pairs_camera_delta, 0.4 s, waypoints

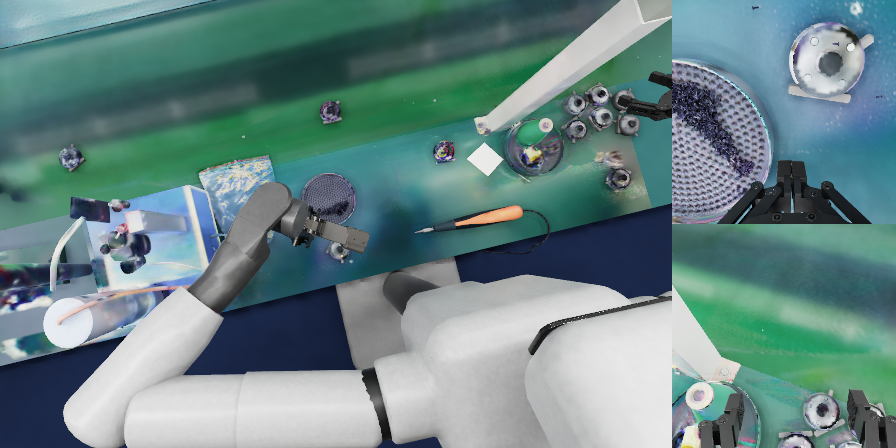R 581 -257 653, -49 -61 62, 81 -58 6, 72. L -49 13 796, 16 12 98, -32 95 -6, 1. Camera 835, 0 -6 -100

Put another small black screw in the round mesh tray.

L: position x=+3 y=-39 z=+4 rotation rx=-0.4 ry=+0.6 rz=+7.8 grip=-1
